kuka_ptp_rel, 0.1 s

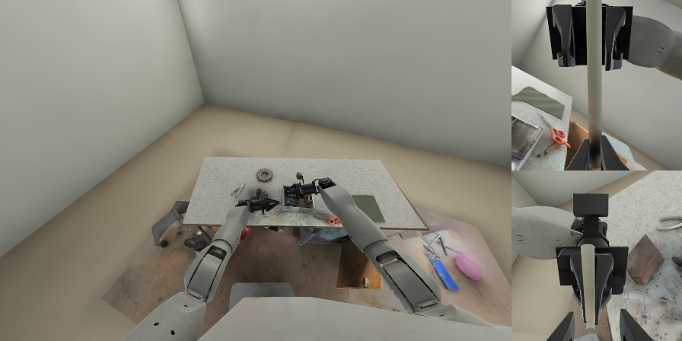R joints -19 -28 25 68 -20 -21 78, 565 -122 252, -4 95 -32, 86 -13 -50, 30. L joints 20 2 -22 -37 32 -5 87, 535 -73 199, 2 -96 28, -86 13 50, 8. Torso joints -65. Base. Camera 158 58 956, 63 -1 -77, -1 -100 1

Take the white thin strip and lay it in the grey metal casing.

R: PTP_REL {A1 0.00, A2 0.08, A3 0.01, A4 0.00, A5 0.00, A6 0.00, A7 -0.08}
R: GRIP(29.7)
L: PTP_REL {A1 0.00, A2 0.00, A3 0.02, A4 -0.03, A5 0.00, A6 0.00, A7 -0.07}
L: GRIP(3.3)
